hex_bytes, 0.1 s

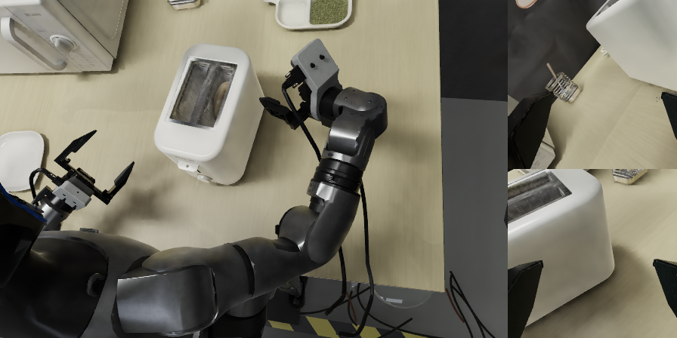R -65 563 323, -74 37 57, 66 23 72, 82. L -380 579 234, 67 3 74, 53 68 -50, 82. Camera 713, -19 94 30, 98 20 0

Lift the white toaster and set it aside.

80583582D7FC7C07D2000800800800800800800000
